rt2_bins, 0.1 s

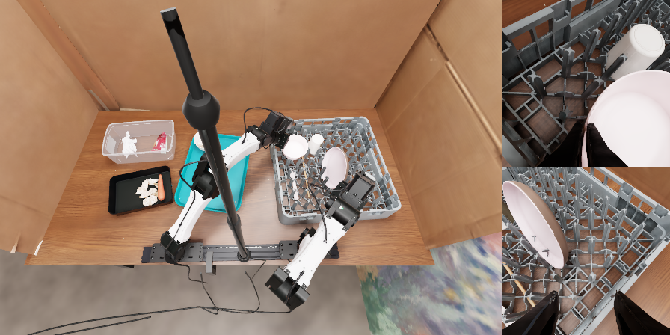R 159 -395 239, 52 -49 -70, -68 -73 0, 39. L 465 -206 140, 40 -59 -70, -68 -71 21, 6. Camera -158 -20 1018, 48 -3 -88, -3 -100 1

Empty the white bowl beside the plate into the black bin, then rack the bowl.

0 128 128 128 128 128 128 145 128 128 128 128 128 128 255
